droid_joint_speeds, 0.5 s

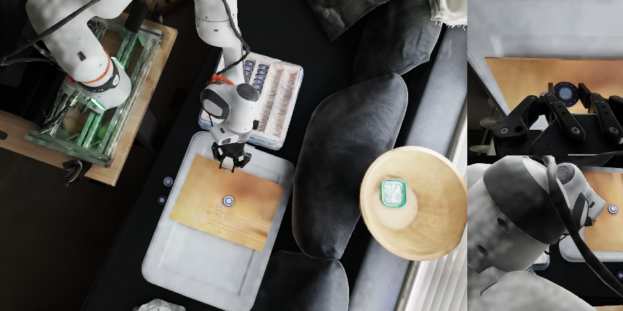R joints 57 66 -39 -131 46 168 75, 445 -90 -126, 0 -52 -85, 100 2 -1, 41. Camera 553 -318 1200, -7 20 -98, 94 34 0

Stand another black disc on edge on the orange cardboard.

[0.01, 0.12, 0.03, 0.09, 0.03, -0.03, 0.02, 0.98]
